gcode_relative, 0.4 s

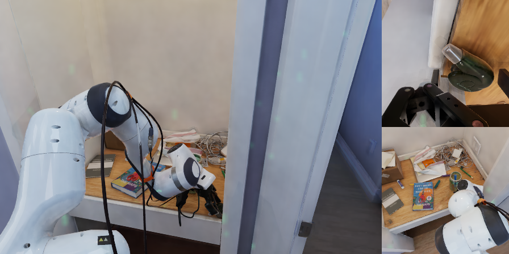R 614 -1 15, 28 -45 -85, 85 53 0, 76. Camera -78 -345 761, 74 52 -43, 58 -82 0

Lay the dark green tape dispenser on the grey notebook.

G91 G1 X0.1 Y0.4 Z0.1 A0.0 B0.0 C0.0 S76.2
